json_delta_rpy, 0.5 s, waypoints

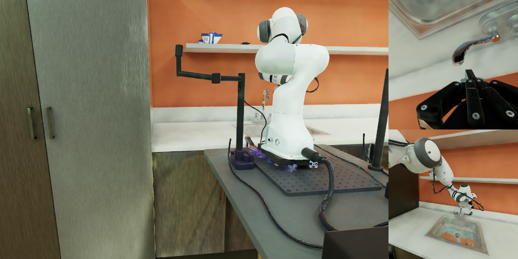R 765 -337 151, 54 -21 -81, 39 92 1, 0. Camera -951 473 350, 97 -12 -22, -12 -99 0

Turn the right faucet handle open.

{"arm": {"position": {"x": 60.0, "y": -29.7, "z": -29.4}, "rotation": {"roll": -0.7, "pitch": 1.1, "yaw": -1.3}}}
